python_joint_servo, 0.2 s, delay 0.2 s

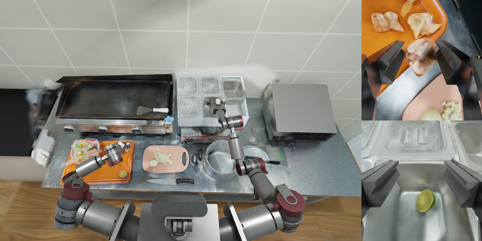R joints 158 -89 -85 -49 -13 55 13, 778 -226 335, 89 2 -46, 2 -100 -1, 55. L joints 53 60 -44 -97 -28 87 -114, 486 394 105, 40 2 -91, 75 -58 32, 40. Camera -109 -4 1399, 55 1 -83, 3 -100 1
right.servo_j([2.764, -1.548, -1.475, -0.855, -0.224, 0.963, 0.229])
right.gripper.move(0.055)
left.servo_j([0.930, 1.048, -0.764, -1.694, -0.481, 1.514, -1.991])
left.gripper.move(0.040)

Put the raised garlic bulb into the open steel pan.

right.gripper.move(0.056)
left.servo_j([0.698, 1.268, -0.974, -1.606, -0.695, 1.368, -1.987])
left.gripper.move(0.020)
